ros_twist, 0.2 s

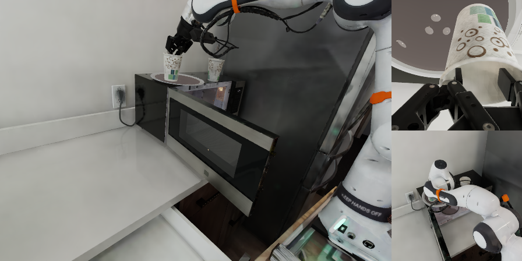R 772 196 416, 50 14 -85, -27 96 0, 46. Camera -18 664 489, 70 -58 -42, -59 -80 12

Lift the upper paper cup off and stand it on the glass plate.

twist: {linear: {x: 0.001, y: 0.002, z: 0.000}, angular: {x: 0.00, y: -0.01, z: 0.00}}
gripper: {position: 0.047}
